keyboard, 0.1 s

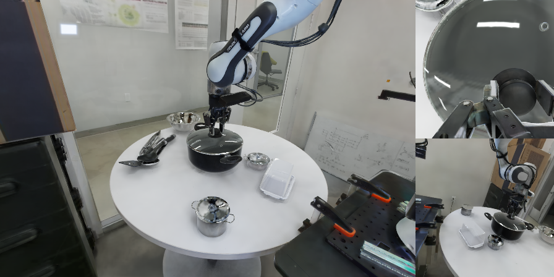R 47 357 782, 0 100 1, -77 1 -63, 44. Camera 509, 1 45 89, 100 -2 0

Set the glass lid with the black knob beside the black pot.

> r2 x40
